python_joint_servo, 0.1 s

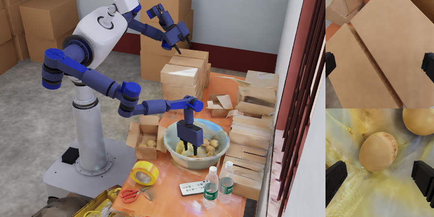R joints 17 86 -2 -52 68 77 -8, 580 -176 80, 13 -10 -99, 86 -49 16, 60. L joints 6 53 -56 -143 -50 125 -29, 353 422 352, 54 1 -84, -50 -80 -33, 82. Camera 923 -1533 1293, -28 78 -56, 94 34 0
right.servo_j([0.294, 1.499, -0.029, -0.914, 1.191, 1.347, -0.140])
right.gripper.move(0.060)
left.servo_j([0.108, 0.930, -0.972, -2.504, -0.878, 2.186, -0.500])
left.gripper.move(0.082)

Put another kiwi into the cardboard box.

right.servo_j([0.281, 1.513, -0.032, -0.884, 1.187, 1.338, -0.187])
right.gripper.move(0.067)
